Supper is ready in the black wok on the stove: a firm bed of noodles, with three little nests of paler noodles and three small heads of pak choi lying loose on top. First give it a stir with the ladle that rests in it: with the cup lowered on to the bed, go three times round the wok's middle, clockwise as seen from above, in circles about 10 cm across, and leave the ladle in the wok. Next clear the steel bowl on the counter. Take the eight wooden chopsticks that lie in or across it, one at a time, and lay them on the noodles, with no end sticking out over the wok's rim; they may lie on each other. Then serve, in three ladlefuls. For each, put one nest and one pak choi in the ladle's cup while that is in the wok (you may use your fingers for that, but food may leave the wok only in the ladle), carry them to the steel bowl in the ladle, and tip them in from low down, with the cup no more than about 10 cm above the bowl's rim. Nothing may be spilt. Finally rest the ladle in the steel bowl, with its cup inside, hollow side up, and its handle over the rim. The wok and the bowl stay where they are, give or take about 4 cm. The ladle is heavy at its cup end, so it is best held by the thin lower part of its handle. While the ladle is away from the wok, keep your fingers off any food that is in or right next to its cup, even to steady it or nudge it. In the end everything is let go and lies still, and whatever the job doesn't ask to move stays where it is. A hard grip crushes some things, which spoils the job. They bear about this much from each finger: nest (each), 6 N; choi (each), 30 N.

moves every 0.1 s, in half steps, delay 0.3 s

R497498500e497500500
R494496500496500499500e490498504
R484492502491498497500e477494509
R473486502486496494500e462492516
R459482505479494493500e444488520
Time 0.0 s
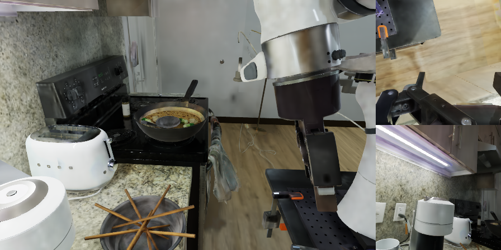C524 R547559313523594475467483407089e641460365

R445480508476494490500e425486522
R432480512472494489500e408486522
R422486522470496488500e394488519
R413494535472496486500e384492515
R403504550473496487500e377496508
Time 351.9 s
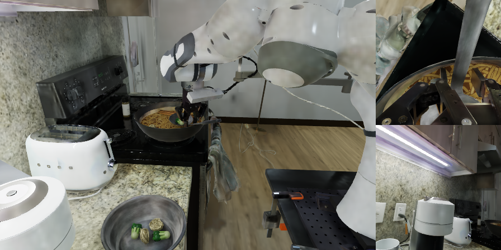C524 R503603469496600508412500452038e549503358

R499508518506498503500
R499506518506498503500
R499502513
R499498507
R499498504
hold
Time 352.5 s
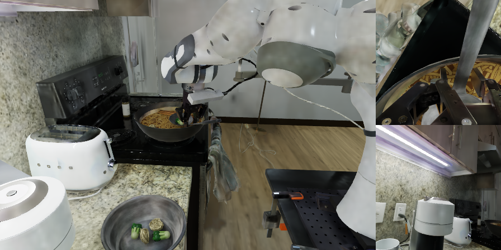C524 R503604471495599509412500452038e549503359

hold
hold
R499498499500500500462
R499498499500500500462
R499498499500500500465
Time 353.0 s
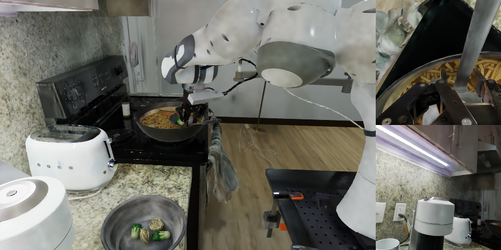C524 R503604472494599510413500452038e549503359

R499498499500500500475
R499498499500500500481
R499498499500500500481
R499498499500500500481
R499498499
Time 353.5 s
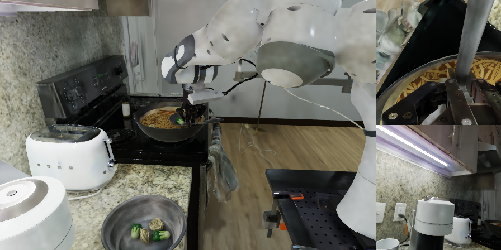C524 R503604472494599510413500452019e549503359

R499498499
R499498499
R499498499
R496468504503488494490
R492438509504474490490
R489432514507462482490
R486438517507456479490
R485452519505452474490
R487464521504452473490
R489468526504450473490
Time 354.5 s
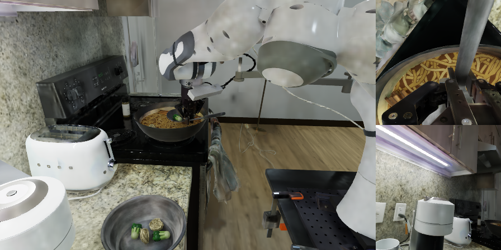C524 R501598473497599513419506441019e549502358

R490470530504450470490
R490472533504450470490
R489472534503452469490
R486474534501452467490
R486474534501452467490
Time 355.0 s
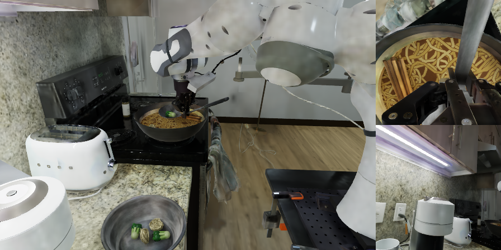C524 R497592475506598518443518419019e549503359

R486478534504454465490
R489480534507456462490
R495490528519470460490
R497500525529482459490
R502508518538492462490
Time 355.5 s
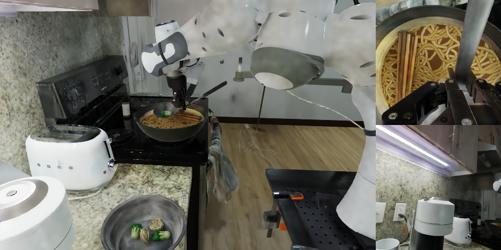C524 R495587478517596524475527407019e547505362

R504510518544496464490
R503504517537500474490
R503498517528502483490
R503498514520504489490
R500496511517504491490
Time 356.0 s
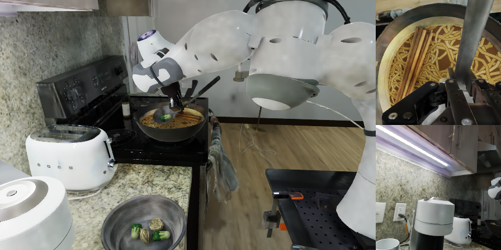C524 R493590479533585541494545411019e544514358

R496500507515504493490
R492502500515504493490
R489500492515504493490
R487498487514504494490
R484494485511504494490
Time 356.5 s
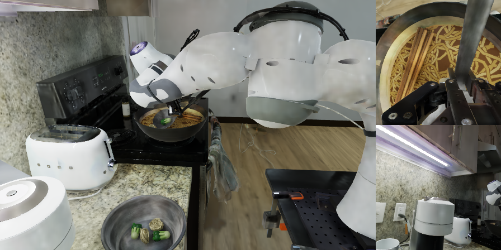C524 R492593478536581546496551414019e543520354

R484496482507504496490
R486494480507504496490
R487494476504506496490
R487494473504506496490
R488494472504506496490
